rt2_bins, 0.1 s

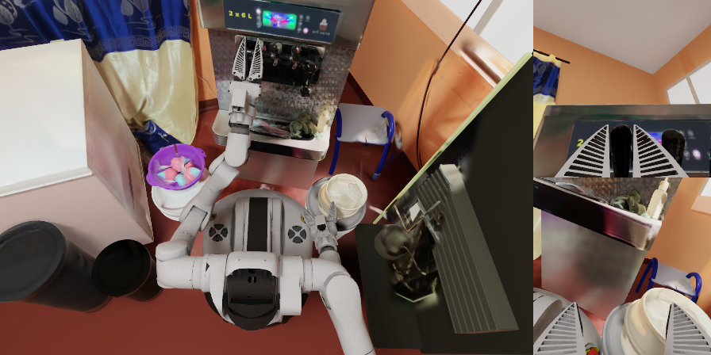R 355 -261 -86, 91 0 -41, 13 -95 29, 119. L 602 21 510, 78 -12 62, -15 -99 0, 29. Camera -183 -23 1053, 51 -1 -86, 1 -100 2

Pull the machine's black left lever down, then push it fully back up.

0 128 128 128 128 128 128 3 128 128 128 128 128 128 149
